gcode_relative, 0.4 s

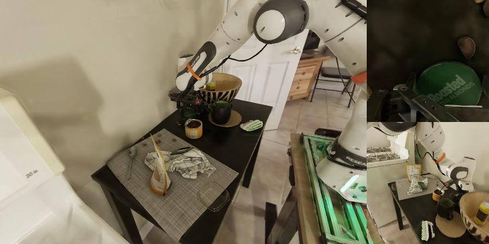R 650 -232 4, 0 -5 -100, 100 0 0, 88. Camera 306 577 549, 36 -75 -55, -91 -40 -5

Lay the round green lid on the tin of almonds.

G91 G1 X-0.6 Y-0.5 Z-2.4 A0.0 B0.0 C0.0 S59.5
